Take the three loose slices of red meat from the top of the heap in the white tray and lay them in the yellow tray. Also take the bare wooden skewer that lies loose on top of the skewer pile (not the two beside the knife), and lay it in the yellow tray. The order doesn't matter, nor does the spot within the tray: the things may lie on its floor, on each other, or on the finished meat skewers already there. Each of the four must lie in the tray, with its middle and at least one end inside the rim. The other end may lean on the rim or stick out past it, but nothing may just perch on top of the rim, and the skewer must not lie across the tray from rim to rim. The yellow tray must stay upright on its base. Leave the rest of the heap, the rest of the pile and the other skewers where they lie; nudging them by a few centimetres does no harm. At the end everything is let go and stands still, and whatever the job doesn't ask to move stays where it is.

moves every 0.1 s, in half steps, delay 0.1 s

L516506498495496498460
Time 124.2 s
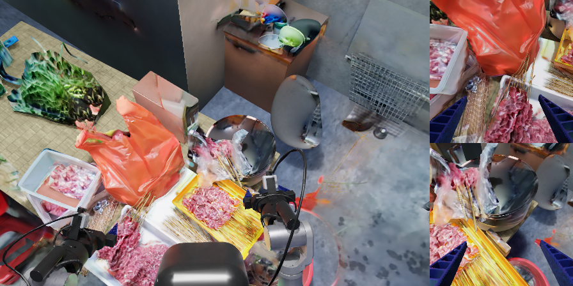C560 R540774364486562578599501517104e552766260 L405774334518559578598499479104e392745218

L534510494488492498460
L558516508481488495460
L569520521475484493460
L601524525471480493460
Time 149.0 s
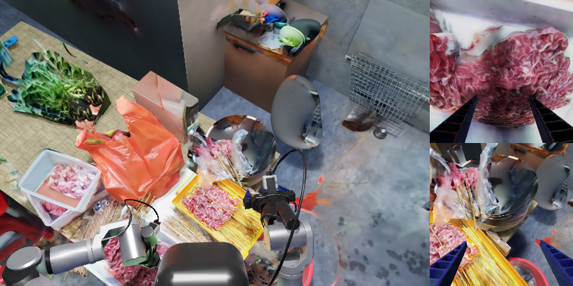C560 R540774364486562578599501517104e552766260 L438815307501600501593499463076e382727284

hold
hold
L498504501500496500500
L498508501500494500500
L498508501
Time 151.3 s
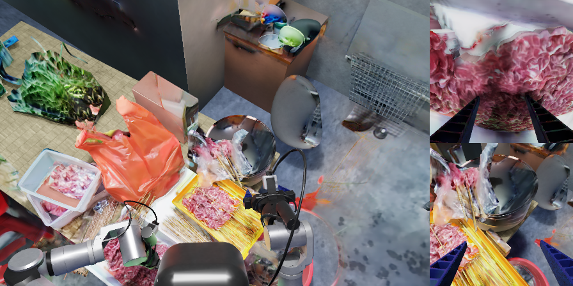C560 R540774364486562578599501517104e552766260 L437818307500600501594500466065e382728284

L502500499500500500488
L502500499500500500488
L502500499500500500488
L500500500500500500494
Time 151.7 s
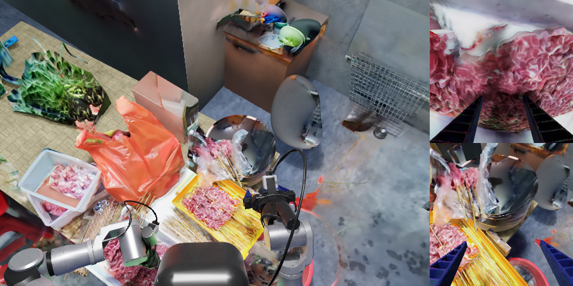C560 R540774364486562578599501517104e552766260 L437818307500600501594500466059e382728284

L500500500500500500494
L500500500500500500494
L500482500500500500504
L501464502
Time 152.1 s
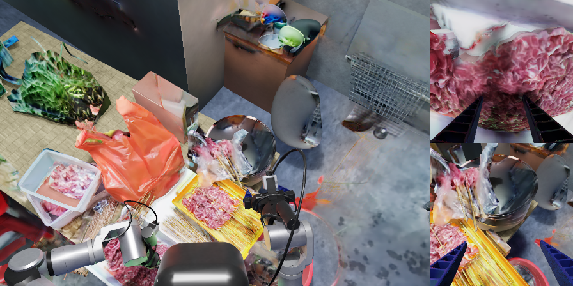C560 R540774364486562578599501517104e552766260 L437818307501600500594500466059e382728284

L515440515504504498500
L530424526504506498500
L562436550506510498500
L588456570509514496500
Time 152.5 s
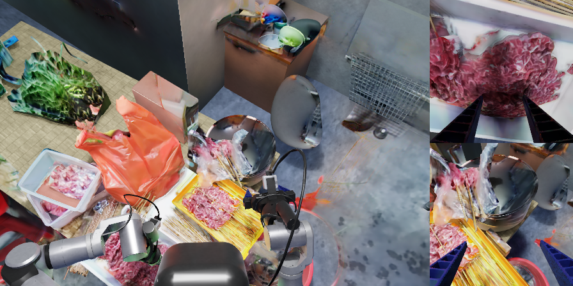C560 R540774364486562578599501517104e552766260 L442806310501600501593499463059e384725289

L599472576509514496500
L598480578507512497500
L597484577506512498500
L594484576506512498500
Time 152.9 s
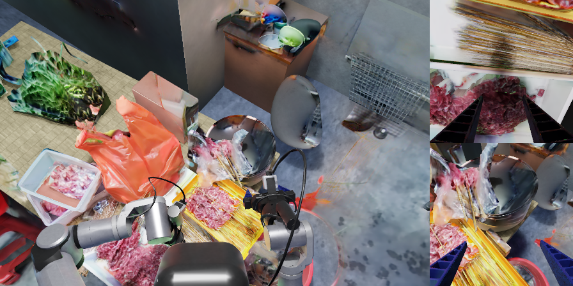C560 R540774364486562578599501517104e552766260 L462801325505600506589499454059e400727302

L594488576508514499500
L597492577508514499500
L588502572506510498500
L580510566506508498500
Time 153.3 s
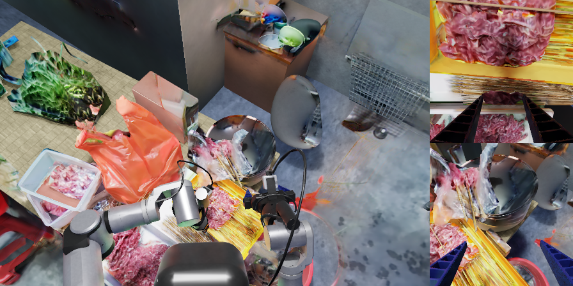C560 R540774364486562578599501517104e552766260 L483799339508599510583499444059e419726310

L549528545
L527540528
L505536513
L502526504
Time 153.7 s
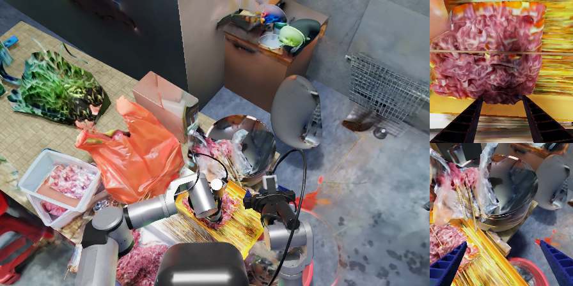C560 R540774364486562578599501517104e552766260 L493804347509599512581500442059e431727312

L496514502
L498506501
hold
hold
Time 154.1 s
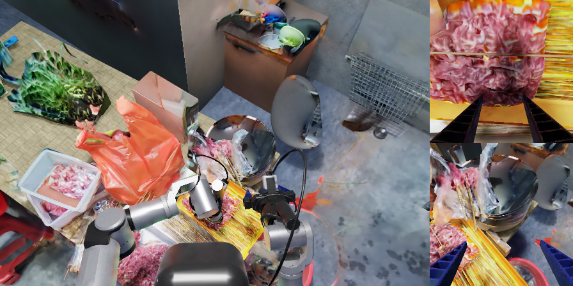C560 R540774364486562578599501517104e552766260 L493806347509599512581500442059e432728311

L498500501500500500515
L498498501500500500515
L497482499500500500510
L496464495
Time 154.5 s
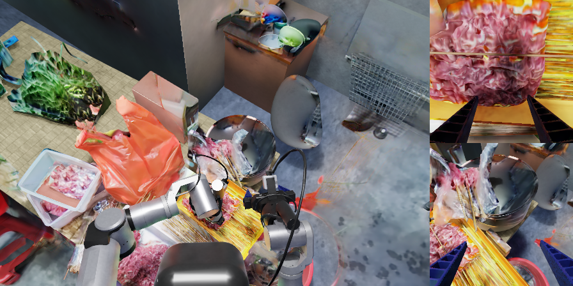C560 R540774364486562578599501517104e552766260 L492806347508599512581500442072e431728311

L475458476498496501500
L453462455498494501500
L428482430496490502500
L417496415492488501500
